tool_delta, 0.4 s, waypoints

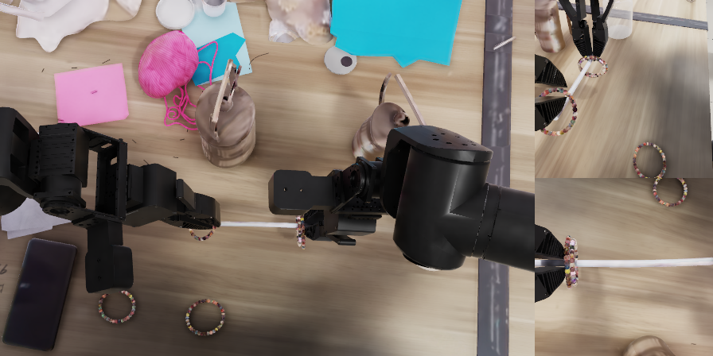R 70 895 205, -31 95 -2, -5 0 100, 7. L -79 822 199, 60 80 -3, -80 60 -9, 9. Camera 974, 0 96 30, 100 0 0

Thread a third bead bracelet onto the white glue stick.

R500500500500500500493 L502483525499501500491
